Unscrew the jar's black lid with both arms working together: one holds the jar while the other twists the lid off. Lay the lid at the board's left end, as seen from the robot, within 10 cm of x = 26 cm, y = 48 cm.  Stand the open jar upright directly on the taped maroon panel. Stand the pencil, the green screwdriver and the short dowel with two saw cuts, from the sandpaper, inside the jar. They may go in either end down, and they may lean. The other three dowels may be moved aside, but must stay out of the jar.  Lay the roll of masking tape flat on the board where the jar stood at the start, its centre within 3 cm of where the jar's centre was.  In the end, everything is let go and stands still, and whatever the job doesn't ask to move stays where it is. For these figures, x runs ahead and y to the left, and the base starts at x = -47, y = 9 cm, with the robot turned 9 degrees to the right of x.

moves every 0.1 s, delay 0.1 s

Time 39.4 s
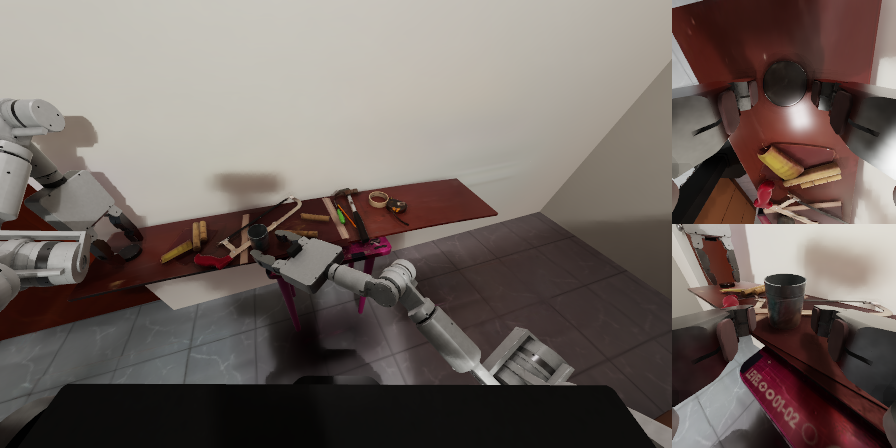C545 R440647373422527557559503580097e591645268 L314652374500600500499500600092e342581308 E500545

R505497497 L500495501
R507497495 L500494500
R508497495 L500493500e495493498
R507497496 L500494500e495493498
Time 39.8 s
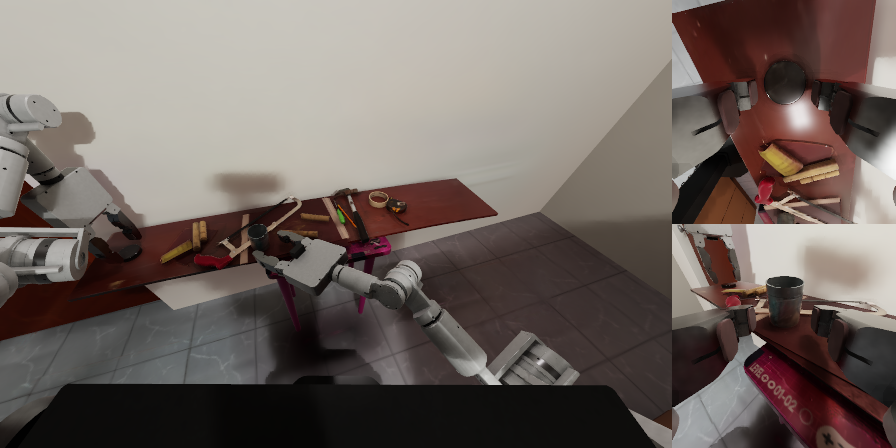C545 R443645371422527557559503580097e593646266 L315650374500600500499500600093e342580308 E500545

R506497496 L498494500
R506497496 L500495500
R505498497 L500496500
R504498498 L500496500500500500492
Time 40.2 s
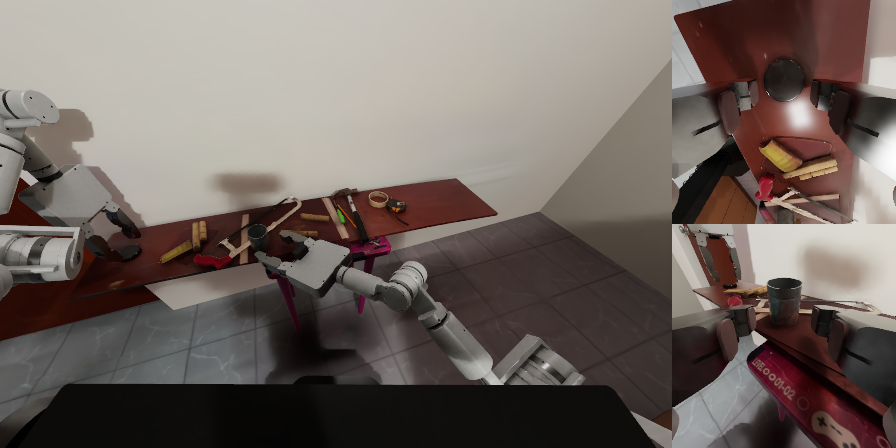C545 R447644369422527556559503581097e597646266 L316648373500600500499500600093e343578307 E500545

R504498498 L500496500500500500488
R504498497 L500496500500500500505
R503498497 L500497500
R503499498 L500497500
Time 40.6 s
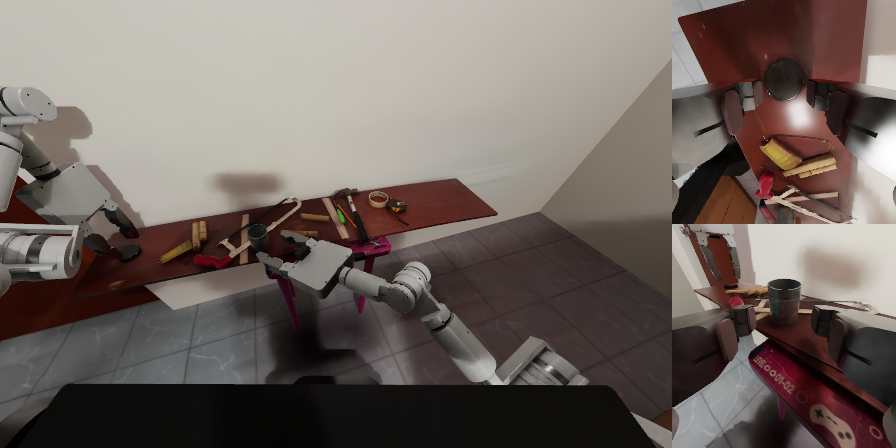C545 R448643368422527556559503581097e598646265 L316646373500600500499500600080e343577307 E500545

R503499498 L500497500
R503499498 L500497501
R502499499 L500498500500500501505
R502499499 L500498500
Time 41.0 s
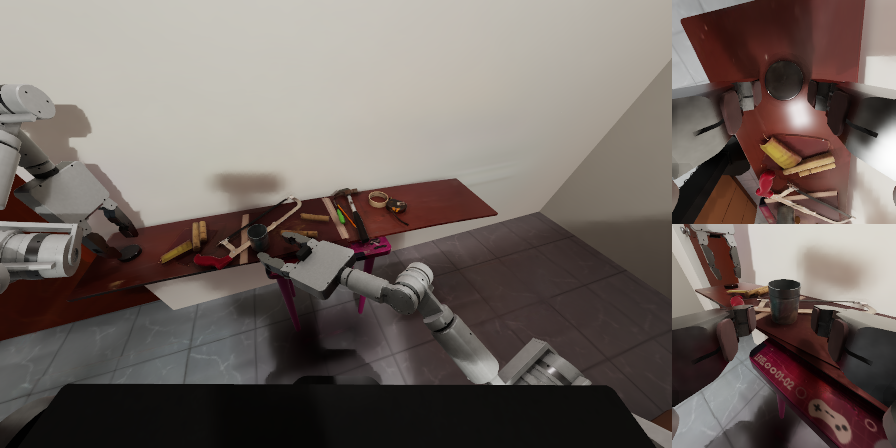C545 R449643367422527556559502581097e598647264 L316645373500600500499500600081e342576307 E500545

R502499499 Le496496498
R502499499 L500498500e495495498
R502499499 L498498499
R502499499 L499498500
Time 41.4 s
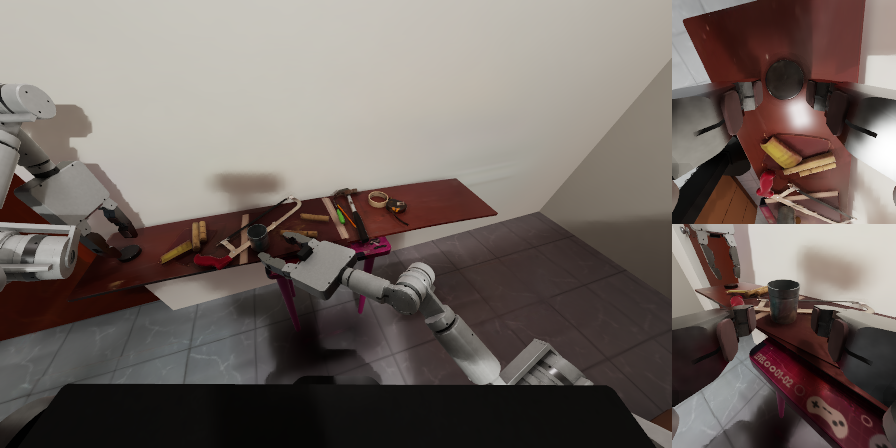C545 R450642367422527556559502581097e599647264 L316645373499600499499501600081e342575307 E500545

R502499499 L500498500
R502499498 L500498500
R502499498 L500498500
R502498499 L500498500
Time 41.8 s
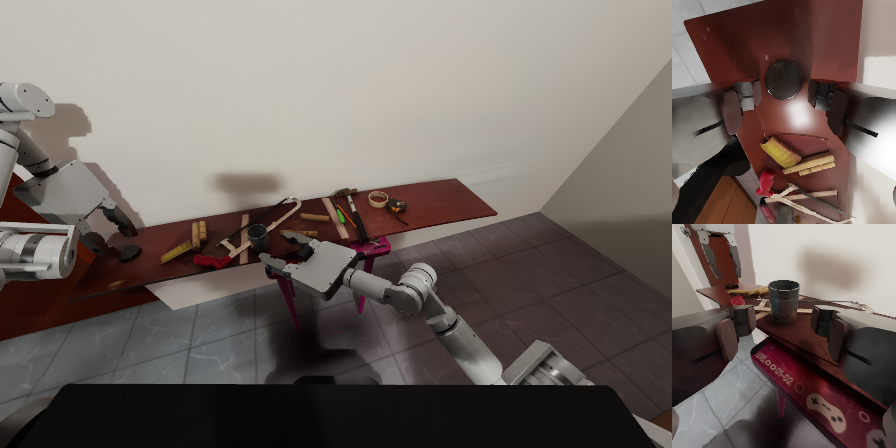C545 R451642366422527556559502581097e600647263 L316644373499600500499500600081e341575307 E500545

R502499499 L500498500
hold
hold
hold
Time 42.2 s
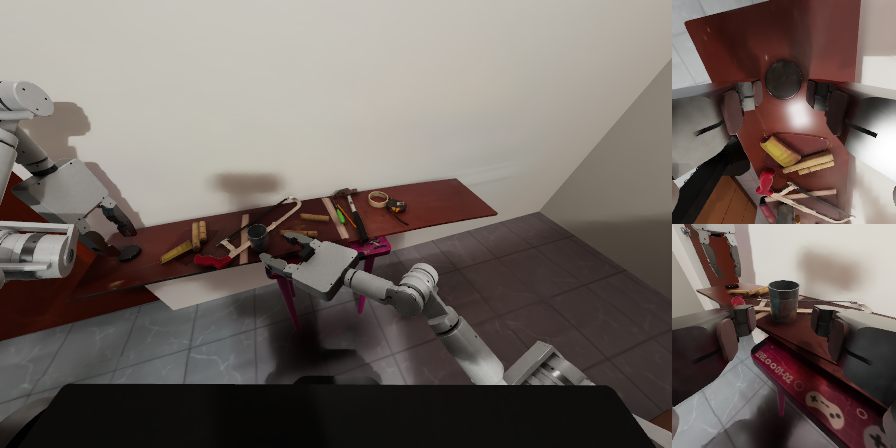C545 R451642366422527556559502581097e600647263 L316644374499600500499500600081e341575307 E500545

hold
hold
hold
hold
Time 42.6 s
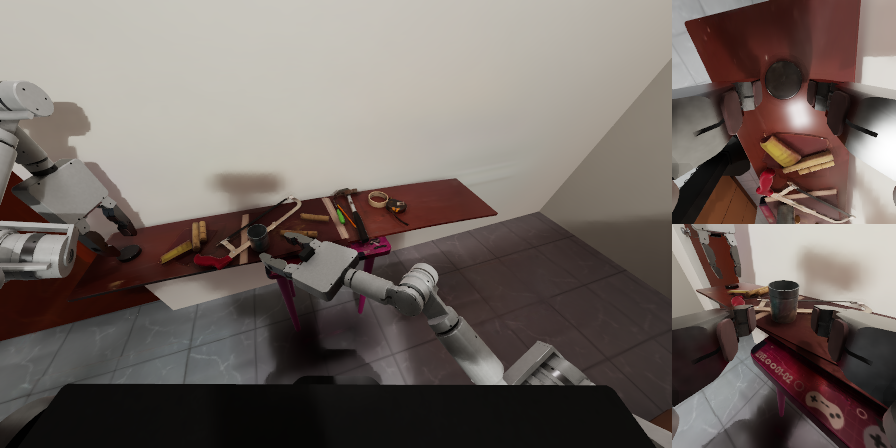C545 R451642366422527556559502581097e600647263 L316644374499600500499500600081e341575307 E500545

hold
hold
hold
hold
